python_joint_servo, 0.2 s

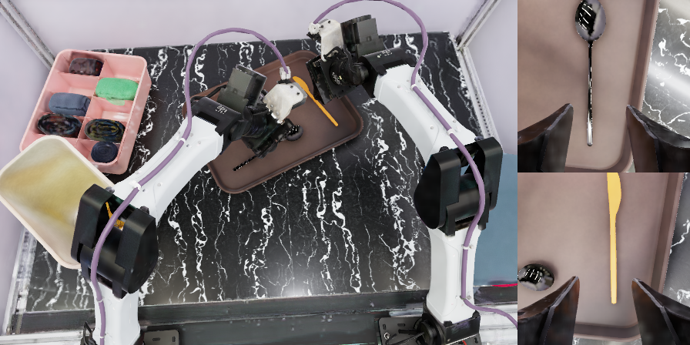R joints 14 133 117 -38 -11 -13, 545 -146 108, 53 32 -78, 51 -86 -1, 50. L joints -32 122 101 -34 17 22, 422 0 112, 32 -54 -78, -86 -51 0, 49. Camera 40 33 856, 37 -1 -93, -6 -100 -1
right.servo_j([0.238, 2.314, 2.048, -0.669, -0.185, -0.234])
right.gripper.move(0.050)
left.servo_j([-0.567, 2.123, 1.760, -0.599, 0.293, 0.377])
left.gripper.move(0.049)

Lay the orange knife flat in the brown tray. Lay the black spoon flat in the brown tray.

right.servo_j([0.237, 2.313, 2.055, -0.672, -0.187, -0.235])
left.servo_j([-0.567, 2.129, 1.769, -0.602, 0.293, 0.379])
left.gripper.move(0.050)
